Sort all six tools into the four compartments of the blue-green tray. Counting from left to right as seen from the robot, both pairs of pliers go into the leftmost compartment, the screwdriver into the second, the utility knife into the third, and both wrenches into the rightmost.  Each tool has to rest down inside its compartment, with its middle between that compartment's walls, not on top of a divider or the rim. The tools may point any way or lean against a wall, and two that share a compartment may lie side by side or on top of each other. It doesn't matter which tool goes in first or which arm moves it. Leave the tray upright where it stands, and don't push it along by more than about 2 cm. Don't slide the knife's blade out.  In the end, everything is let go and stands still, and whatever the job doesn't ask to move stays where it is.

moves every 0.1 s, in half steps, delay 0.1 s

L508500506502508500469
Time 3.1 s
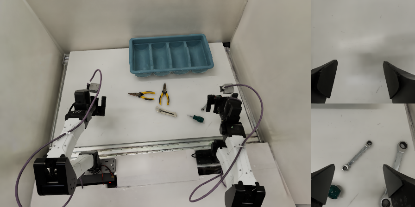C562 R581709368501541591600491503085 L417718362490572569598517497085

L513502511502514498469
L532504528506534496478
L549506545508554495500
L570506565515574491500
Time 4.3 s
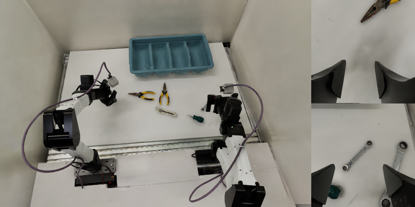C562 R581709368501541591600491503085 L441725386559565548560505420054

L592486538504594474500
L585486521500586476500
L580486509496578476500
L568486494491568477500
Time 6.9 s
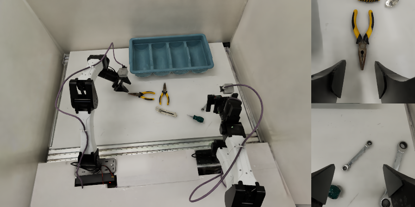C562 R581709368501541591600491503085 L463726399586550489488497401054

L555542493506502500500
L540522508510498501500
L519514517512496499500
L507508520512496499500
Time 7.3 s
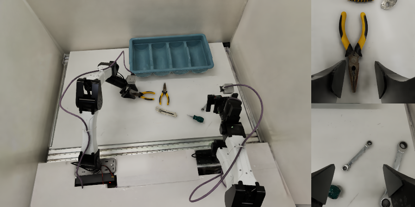C562 R581709368501541591600491503085 L472736394585550484485494401054

L499508516510496499500
L499508512508496499500
L499512508506498500500
L500512506
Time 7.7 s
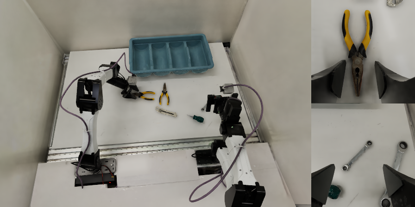C562 R581709368501541591600491503085 L472739396585550486486497401054

L500512506
L498518504
L496518502
L496516502
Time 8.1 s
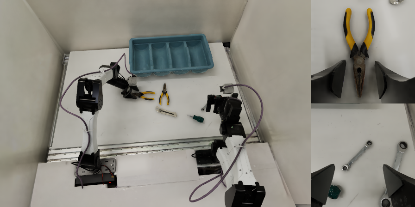C562 R581709368501541591600491503085 L472740397586550488486499401054

L496514500
L496512498
L496512496
L496512496
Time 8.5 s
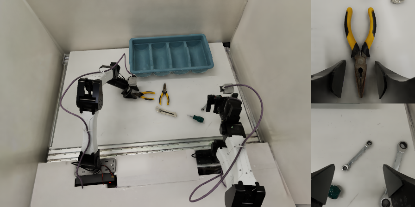C562 R581709368501541591600491503085 L472741397586550488486500401054

L496508498
L496508498
L496508498
L496508498
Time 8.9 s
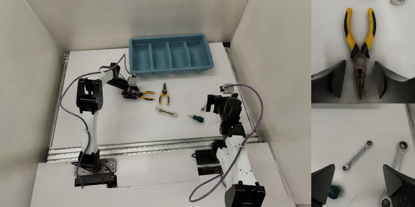C562 R581709368501541591600491503085 L473741397586549488487500401054

L494508498
L494508498
L494508498498500504460
L496508498498500504460
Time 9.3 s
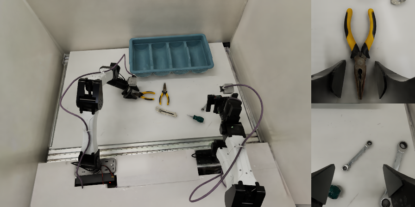C562 R581709368501541591600491503085 L473741397586549488487500401049

L496508498498500504460
L496508498500500504480
L496508498500500504480
L496508498500500504480
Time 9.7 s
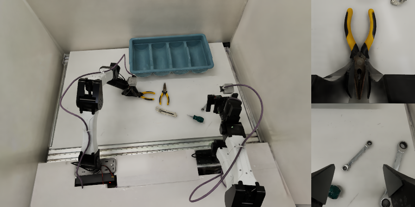C562 R581709368501541591600491503085 L473741397587549488487500401021

L496486498
L496468498
L494440498
L496410498
L496378498
L502346502
L507316510508500493490
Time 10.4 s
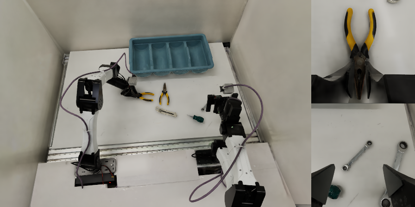C562 R581709368501541591600491503085 L471739395584553485487493401021

L511292513513500489490
L511322509515500487490
L512362497511500487490
L511400491509500489490
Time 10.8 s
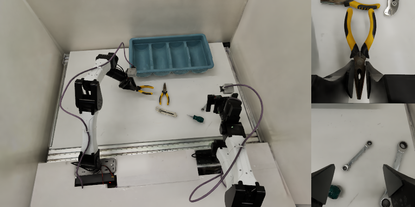C562 R581709368501541591600491503085 L471724398583554486487494401021

L512418495509500489490
L514420503513500487490
L514420507515500487490
L513424509517500487490
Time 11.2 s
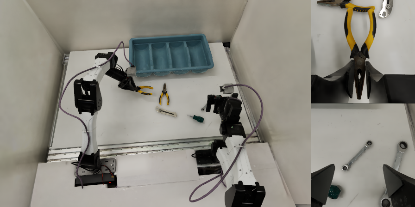C562 R581709368501541591600491503085 L471721396582554484487491401021

L513432509515500487490
L513448513509492489490
L513472519503484490490
L512490535498470494490
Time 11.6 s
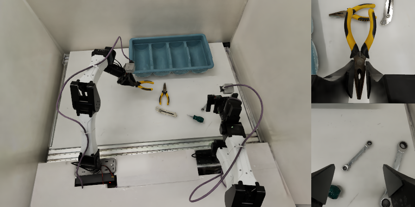C562 R581709368501541591600491503085 L472710397585552490488499401021

L511498547496458496490
L510496565498444498490
L511490583500436498490
L511482605504422500490
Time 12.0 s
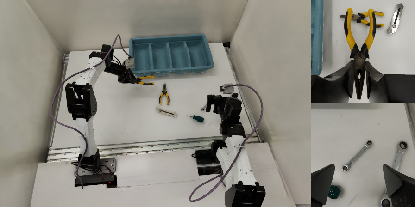C562 R581709368501541591600491503085 L472706400586550504507496400021

L510480623506410504490
L508484629506404504490
L502484632506400504490
L495498638508394504490
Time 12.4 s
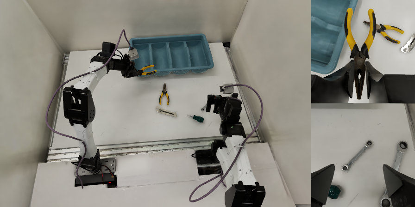C562 R581709368501541591600491503085 L476701410580552531540495408021

L489510644508386504490
L487522649510380505490
L484534655512374503490
L480542661514374503490
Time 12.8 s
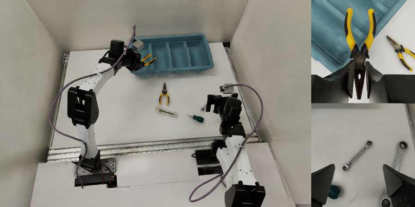C562 R581709368501541591600491503085 L479700423557555560574495433021

L472552657514374505490
L465548636514384505490
L459542616512394505490
L455536583510416507490
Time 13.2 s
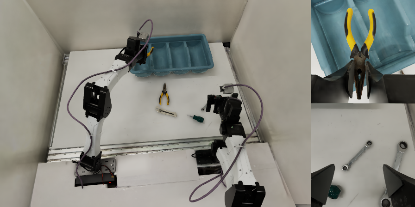C562 R581709368501541591600491503085 L482704440524555580596497473021

L454534561510432507490
L455538539507450508490
L462538530507462508490
L470536528507472508490
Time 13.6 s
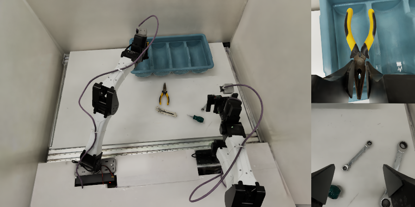C562 R581709368501541591600491503085 L480705446505555583600498496021

L476532529509476509490
L480530531511480509490
L480530531511480509490
L482526531512482507490
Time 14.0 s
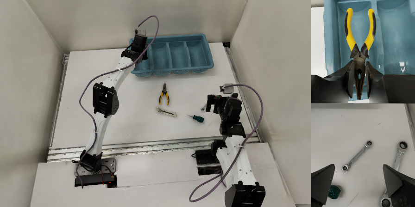C562 R581709368501541591600491503085 L478706446501557582600499500021

L484514527512484505490
L487490523514488503490
L491468519516490501490
L495460514514494499490
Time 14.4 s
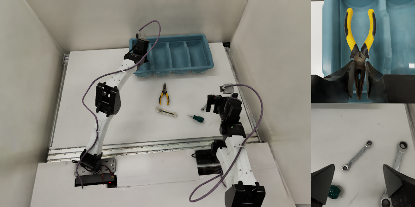C562 R581709368501541591600491503085 L477713448495556582600502505021

L498468508510496499490
L500480502
L500486498
L502490496
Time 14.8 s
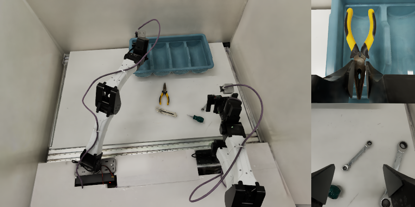C562 R581709368501541591600491503085 L476710450492552585600502508021

L502490494
L500490494
L500490496
L500492496
L500490496
L500492496
L500492496
L500494496
L500500496
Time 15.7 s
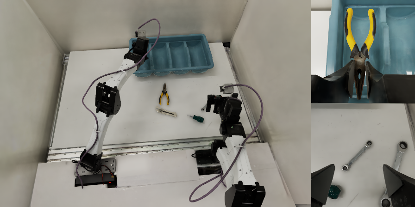C562 R581709368501541591600491503085 L476709450492551586600502508021

L500506496
L500512496
L500514498
L500512498
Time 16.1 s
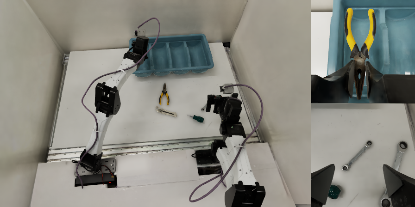C562 R581709368501541591600491503085 L476708450492551586600501508021

L500512498
L500510500
L500510500
L500508500
L500508500
L500524504
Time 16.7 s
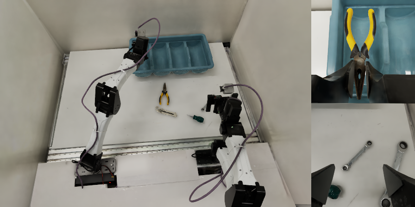C562 R581709368501541591600491503085 L476708450493552585600501507021

L499540508
L501568518
L500588526
L504600534
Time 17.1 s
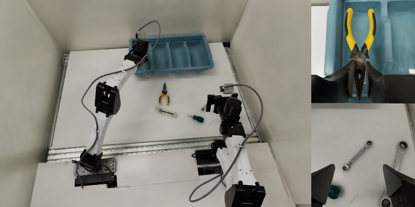C562 R581709368501541591600491503085 L476713449493553584600502507021

L504620536
L504626532
L498626526
L495602520
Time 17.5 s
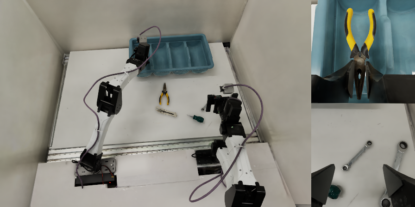C562 R581709368501541591600491503085 L478723453494551586600501507021

L493578520
L491558517
L489552517
L489552513498498502514
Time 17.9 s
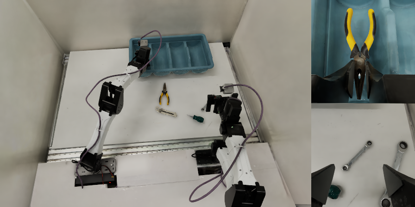C562 R581709368501541591600491503085 L479728454494551586600500506021

L487554511498496502513
L487554511496498502512
L487554509496498504500
L486558505494498504500
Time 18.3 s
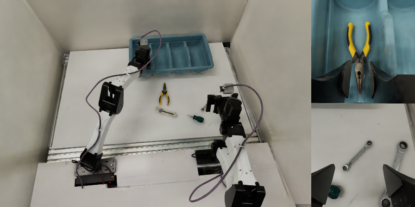C562 R581709368501541591600491503085 L479728455495549587600499506033

L486556503494498504500
L490544501494498504500
L496522500
hold
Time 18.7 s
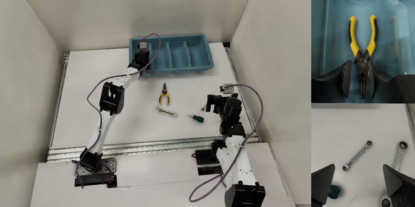C562 R581709368501541591600491503085 L477736455493552585600501508033

L502488500
L502490498
L502492498
L502494498
L502494498
L502494498
L500496498
L500496498
L500496498
L500494498
L498494500
L498494500
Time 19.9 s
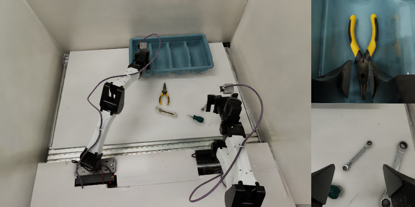C562 R581709368501541591600491503085 L477736455493552585600501508033

L498494500
L500494500
L500494500
L500494500
L500494500
L500494500
L500494500
L500494500
L500494500
L500496500
L500496500
L500480494
L501466486
L502426464
L503390446
L519364417
L536352400500502498500
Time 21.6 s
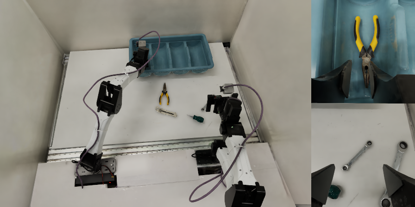C562 R581709368501541591600491503085 L476726450492552585600502508033

L568400374494506498531
L589456361490506499531
L604532350482508501522
L610584349478508503500
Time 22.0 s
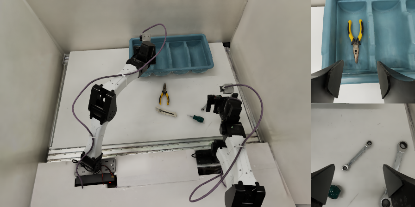C562 R581709368501541591600491503085 L487701433497548588600500503063

L603614356478506503500
L592618368482502503500
L573604394488498499500
L559586418494496496500
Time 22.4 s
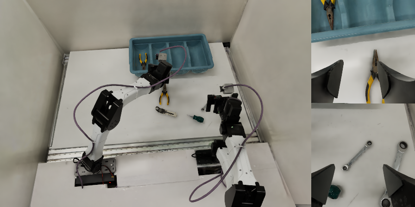C562 R581709368501541591600491503085 L505716409503558581600504494063

L539564452500494494500
L524554473500492494500
L506540492502492496500
L500536500500492498500
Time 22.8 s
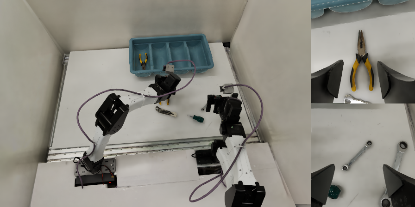C562 R581709368501541591600491503085 L513722400505559581600502492063

L496538500498494500500
L494536500498494500500
L494536498496494502500
L494538498496496502500
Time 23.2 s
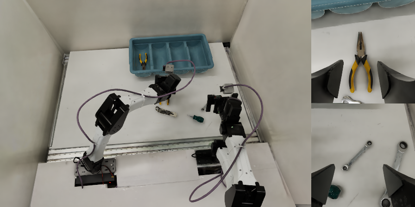C562 R581709368501541591600491503085 L513722400505557582600501494063

L494536498496496502500
L494536498496498504500
L496532496
L498524498
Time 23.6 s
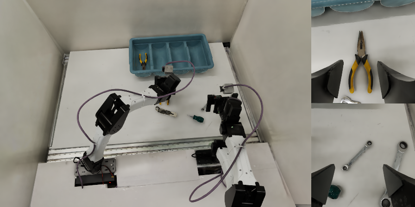C562 R581709368501541591600491503085 L513724400504558582600500495063

L500512498
hold
L502496500
L500494502
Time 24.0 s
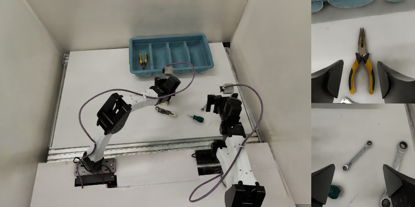C562 R581709368501541591600491503085 L512727399502559581600502496063

L500494502
L500496502
L502496500
L502496500
L502496500
L500496502
L500496502
L500496500
L502496500
L502496500
L500496502
L503516522
L503532540
L509544551
L505544550
L504538536
L509528523500506496500
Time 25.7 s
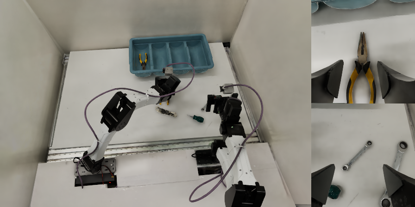C562 R581709368501541591600491503085 L512734405500559581600504497063

L515520515502506494500
L515520513502506494500
L511526511500506496500
L506532506498506498500
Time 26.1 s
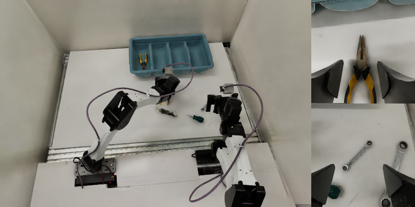C562 R581709368501541591600491503085 L513736407501558582600502497063

L504534504496506498500
L502536504496506498500
L500536502496506500500
L498534500496504500500
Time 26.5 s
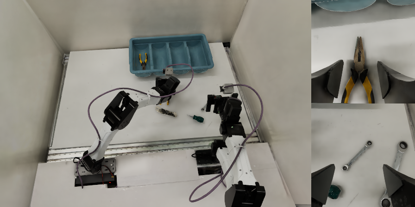C562 R581709368501541591600491503085 L514737408502557582600501497063

L496532498494504502500
L496528496494504502500
L496528496494504502500
L496526496494504502500
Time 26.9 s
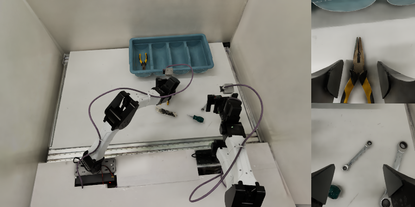C562 R581709368501541591600491503085 L514738408502557582600501497063

L496524496494504502500
L496520496496504502500
L498510498
hold
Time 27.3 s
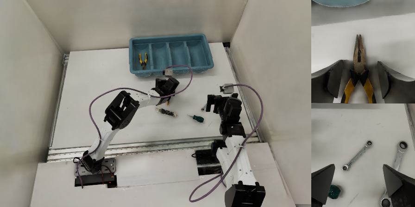C562 R581709368501541591600491503085 L513741408503558581600501495063

hold
L498502498
L498502496
L498502496
L498502496
L498502498
L498502498
L498502498
L498502496
L498502498
L498502498
L498502498
L498502498
L498502498
L498502498
L498502498
L498502498498500502460
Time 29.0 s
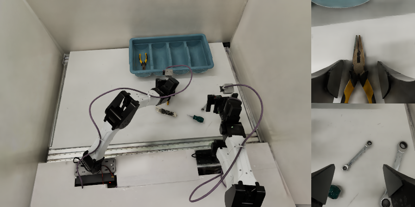C562 R581709368501541591600491503085 L514741408504558581600500495063

L498502498498500502460
L496502498498498502460
L498502498500498502467
L498502498500498502467
